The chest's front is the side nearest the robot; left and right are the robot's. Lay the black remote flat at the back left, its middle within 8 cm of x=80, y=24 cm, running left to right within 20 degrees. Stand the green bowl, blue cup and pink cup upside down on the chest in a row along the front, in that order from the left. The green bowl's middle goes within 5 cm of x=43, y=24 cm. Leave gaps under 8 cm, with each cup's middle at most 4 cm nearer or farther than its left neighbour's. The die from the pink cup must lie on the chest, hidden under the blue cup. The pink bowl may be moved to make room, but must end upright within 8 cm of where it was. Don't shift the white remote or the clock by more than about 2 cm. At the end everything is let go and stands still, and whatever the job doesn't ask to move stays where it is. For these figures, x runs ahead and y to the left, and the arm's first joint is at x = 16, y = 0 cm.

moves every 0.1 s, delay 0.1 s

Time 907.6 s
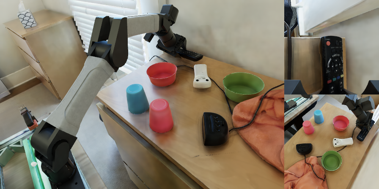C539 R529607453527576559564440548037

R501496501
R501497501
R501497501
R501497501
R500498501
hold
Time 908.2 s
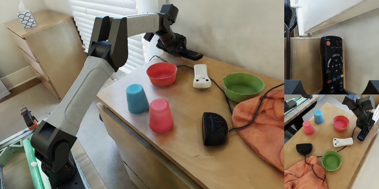C539 R529607454527576560564440548037

hold
hold
R500500500500501500532
R501500499500501500532
R501500499500501500523
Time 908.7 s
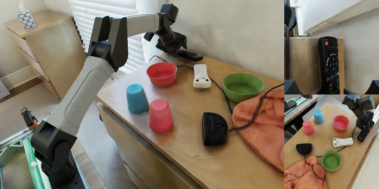C539 R530606454528575560563439548056

R499502499
R498504498
R499504498
R499504498
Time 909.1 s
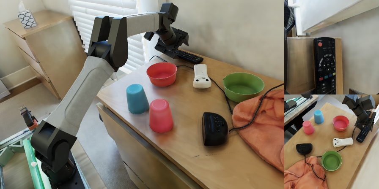C539 R530605454528575560563438547068

R499504498
R499504498
R499504498
R499504499
R499504499
R499503499
R499504499
R499504499
R499503499
R499503499
R499503499
R499503499
R499503499
R500503499
R499503499
R499502499
R499503499
R500503499
R500502499
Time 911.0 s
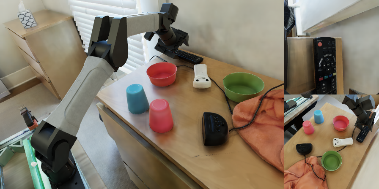C539 R530606454528575560564439547068

R497480493500500500500
R494458488501499499500
R491445482
R492432483503499498500
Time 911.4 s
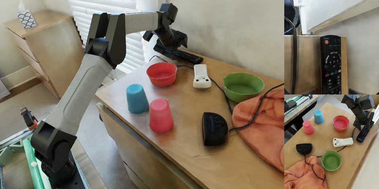C539 R527606450526578557565443550067

R499423486509504496500
R507420487514509494500
R513434481518518496490
R516452474518526500490
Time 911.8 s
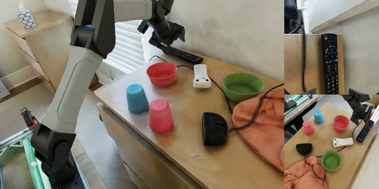C539 R525593444529576558567441545064

R517468467519532503487
R517476465519535505495
R516476464520536505488
R518471465522537505500
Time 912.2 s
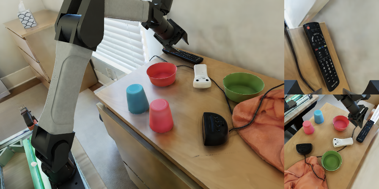C539 R528592434544569557578439514043

R519466466523537504490
R520465467524538503500
R519465467524538502494
R518468467524538502500
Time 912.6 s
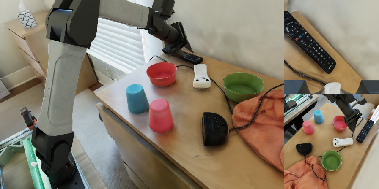C539 R532592422560564548579444475032

R518469467524538502500
R519469467524538502500
R518471465523538502500
R516473463522538502500
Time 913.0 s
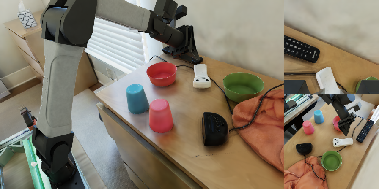C539 R535593411572561532565455439031

R518467466523538501500
R521461471526538498500
R524459474527538497500
R525457476528538496500
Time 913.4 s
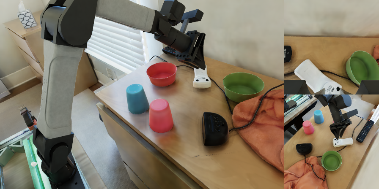C539 R537594399576563514543466416031

R526467477526538496500
R527477479524538496500
R526481478523538497500
R526486478523538497500
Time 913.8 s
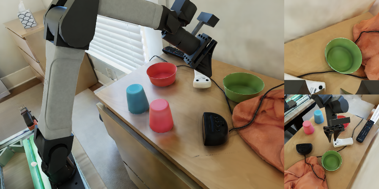C539 R541593386574566491503482402031

R526488477523538497500
R526487477523538497500
R526485481524538496500
R526484484525537496500
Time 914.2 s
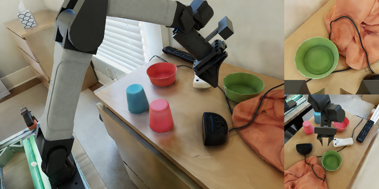C539 R543595374563572472465495406031

R530492493521528493500
R535501501517518492500
R527502507512509493500
R518497510509503495500
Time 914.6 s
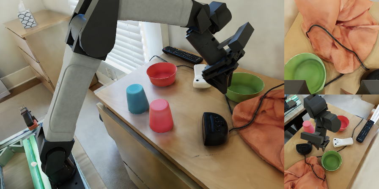C539 R549597367556575465440508420031

R513488511507501495500
R512486510506500496500
R511487509505500496500
R511486509505500496500
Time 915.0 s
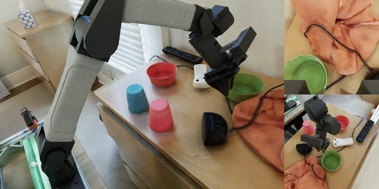C539 R550598367556575466438510422031

R510488508504500497500
R508491505503500497500
R504497502
R500502499
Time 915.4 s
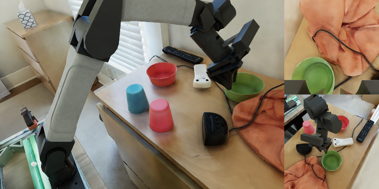C539 R553594370559574469439516422031

R500502499
R500502499
R500502499
R500502500
R499502499
R499502499
R499502499
R499502499
R498502499
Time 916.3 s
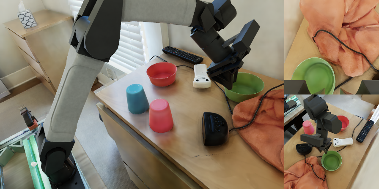C539 R553594370559574469439517422031

R498518494497499504500
R497533489495498507500
R502540487496498506500
R506540487497498505500
R510521494499499501500
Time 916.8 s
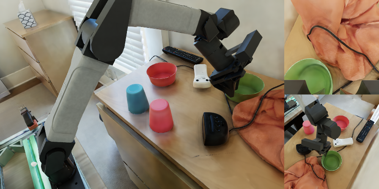C539 R555602368558575468438514423031

R511504500501500498500
R508495503502499497500
R506492504502499498500
R503493503501499499495
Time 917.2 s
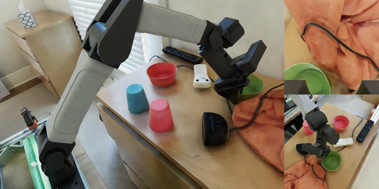C539 R558607366558575468438515423031

R502494502500499499495
R502494502500499499493
R502494502500499499493
R502494502500499499493
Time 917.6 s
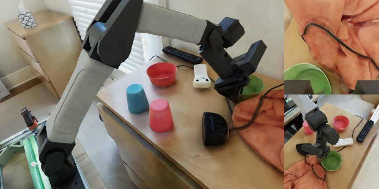C539 R558607366558575468438515423019

R502494502500499499495
R502494502500499499494
R502495502501499499495
R500497501500500500495
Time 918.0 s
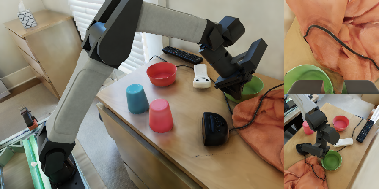C539 R559606367559574468439516423005

R500498501
R500498501
hold
R503471502502500496507
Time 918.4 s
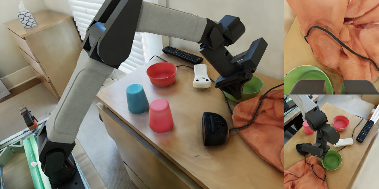C539 R559605367559575468439515423003

R506443504504500493500
R505432503505500492500
R506426504505500491500
R503454502503500496500
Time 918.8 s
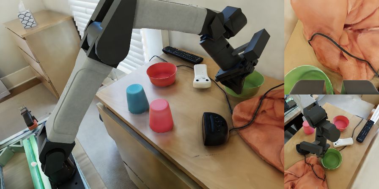C539 R558597367558575468439515422003

R500488500500500500500
R497506499
R496508498
R497508498
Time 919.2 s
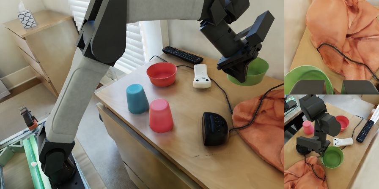C539 R560589367560574469439518423003

R497508498
R497508498
R497508498
R497508498
R497508498
R497508498
R497508499
R498506499
R498504499
R499503500
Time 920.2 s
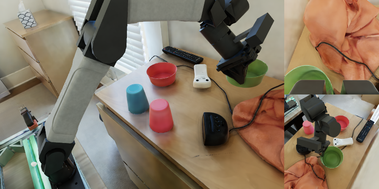C539 R559591367559574469439516423003

hold
hold
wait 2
R494498504496497499500
R488498507493495497500
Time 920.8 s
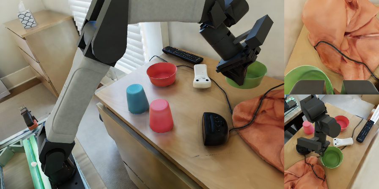C539 R558592367559574469439516422003

R476482514486489493500
R466458524481483488500
R461429531479478482500
R462410532478477478500
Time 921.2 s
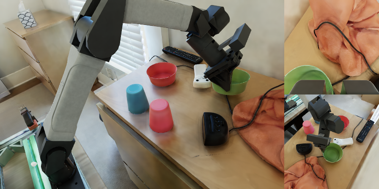C539 R549596372563569466450503413003

R461411526476477478500
R459421520474478480500
R453436514471479483500
R450443512470479484500
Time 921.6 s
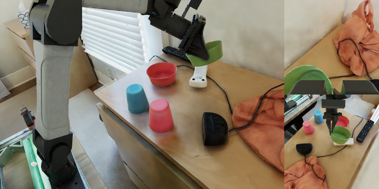C539 R536575387585548476477491403003

R445449509471478484500
R442452506471478484500
R438458502471477485500
R436464501470477486500
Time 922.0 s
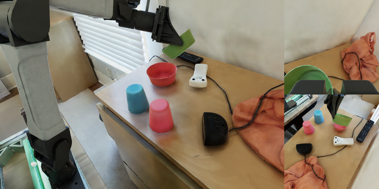C539 R518565396596528493502468405003

R433472498470477486500
R431477498471476486500
R433482498470477486500
R437484498471478486500
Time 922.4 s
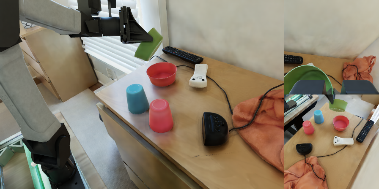C539 R495561401597517517523443421003

R448495499470480485500
R457504500469482483500
R470512501467484481500
R478519503465485480500
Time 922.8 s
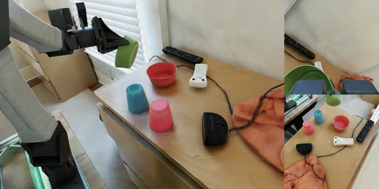C539 R477563404592510538531421447003

R489528502462488478500
R495532503461489476500
R499531504465491477500
R500529504467492479500
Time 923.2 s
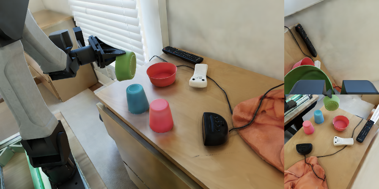C539 R473573405588505546518404477003

R500524505477494485500
R500520505485496490500
R500516504493498494500
R499515502496499497500
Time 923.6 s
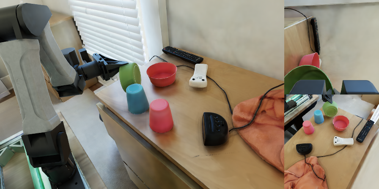C539 R473583406586504550505400499003

R500508503499499499500
R500506504501500500500
R500506504
R500506504
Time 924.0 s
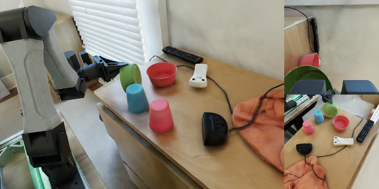C539 R473584407586501551502400499003

R500506503
R500506503
R500506503
R500506503
R499506503
R499506503
R500506503
R500506503
R500506503
R500506503
R500506503
R500506503500499502509
R500506503
R499506503
R499506503
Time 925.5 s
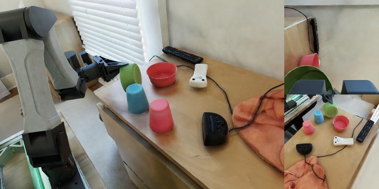C539 R473584407586501551501400500003

R499506503
R494507502501500502500
R489508501502501502500
R485508503503501502500
R482508505504501503500
R481510506503500503500
R480512505502500503500
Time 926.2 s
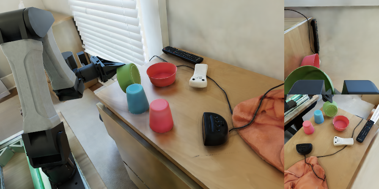C539 R469584407587500549501400499005

R479514505501500503509
R479516505500500503500
R479516504501500504509
R480516503502500504500
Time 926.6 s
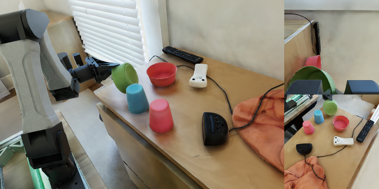C539 R464585409587501550501400501008

R482515501504500505509
R485514500505499505500
R490512499505500505509
R495511499505500504500
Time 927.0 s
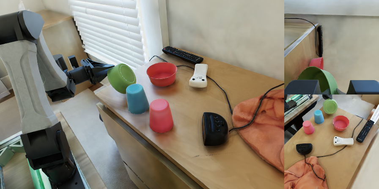C539 R459587410586503551501400503012

R497509499505501504500
R499509499505501504509
R499509499504501504500
R499509499504501504500
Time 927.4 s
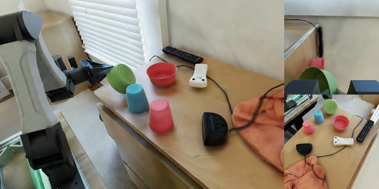C539 R458588410586503552502400503014

R500508499504501503500
R500507499505501503500
R500507498504501503500
R500507498503501503500
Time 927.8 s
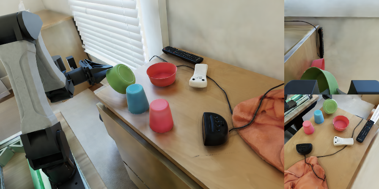C539 R457588410585503552502400502014

R500507498503501503500
R501506498503501503500
R501506498503502503500
R501506498503502503500
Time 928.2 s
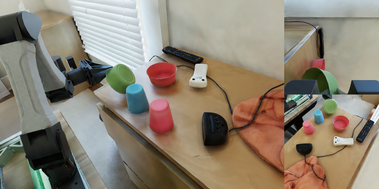C539 R457588410585503553503400502015

R501505498504502503500
R502505498504502503509
R502505498504502503500
R502505498504502503500
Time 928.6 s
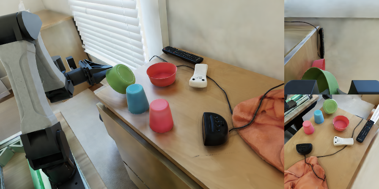C539 R457589411585503553503400502015

R502505498503502502500
R502505498503502502500
R502505498503502502500
R502505498503502502500
R496496500505501504514
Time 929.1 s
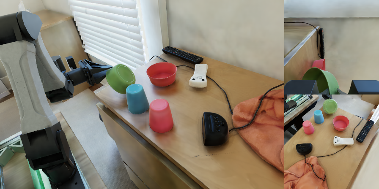C539 R457589411585503553503400501015

R490487502508501506514
R486485503510501508516
R482480505514501510506
R482484508516501513515
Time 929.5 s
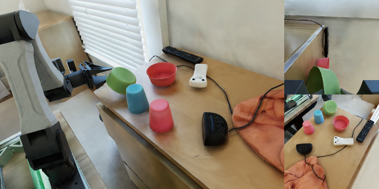C539 R455592409585509552506400507036

R482489509517501515509
R484494511519501518514
R484497513520500520506
R487499514521500522512
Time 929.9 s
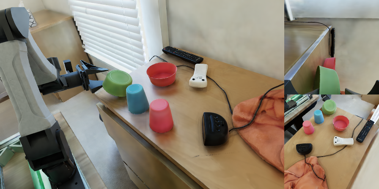C539 R451596409584517551515402509055

R489500515520500523506
R486498517519500522509
R484495519518500520500
R480496517515500514500
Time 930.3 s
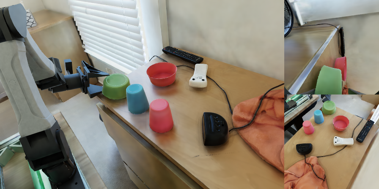C539 R449602408582528550530405503067

R478497514511501508500
R474496514509500505500
R474495514508500504500
R476496512507500504500
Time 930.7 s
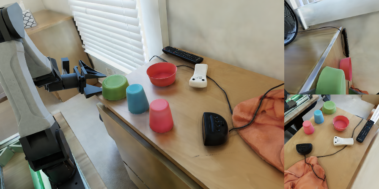C539 R445603410581530550535406499068

R477496512507500504500
R483496511507500504500
R487496510507499504500
R490496510506499505500
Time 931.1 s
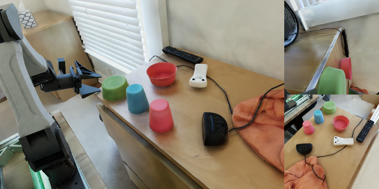C539 R441603410582529550535406497067

R491496510505498504500
R491496510504498504500
R491496510504498504500
R493496508503498503500
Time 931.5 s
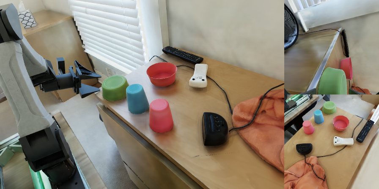C539 R440603411581529550536407495067

R495496506502499502500
R499496503
R500496502
R501497500
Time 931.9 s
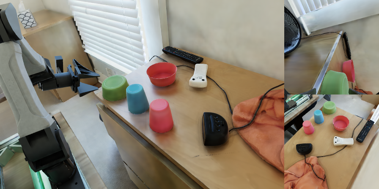C539 R438603413580530552539408493067

R501497499
R501497499
R501497499
R501497500
R501497500
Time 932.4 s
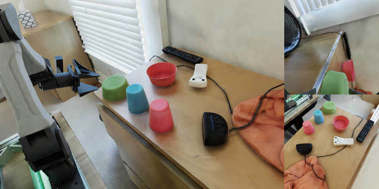C539 R438603413580530552539408494067

R501497500
R501497500
R501497500
R501498500
R501498500
R501498500
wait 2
R497484502503500501500
R494470504506500503500
R491459505507500503500
R488455506507500503500
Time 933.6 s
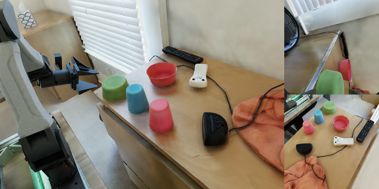C539 R438597413580530552538408493067

R489455504505499502500
R492457502504500502500
R495454501503500502506
R496452501504500502506
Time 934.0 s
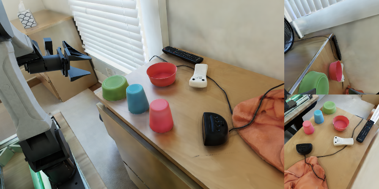C539 R436582413580529552539408492069

R496469501502500501500
R497487502498500500500
R497502501497500499500
R497507502
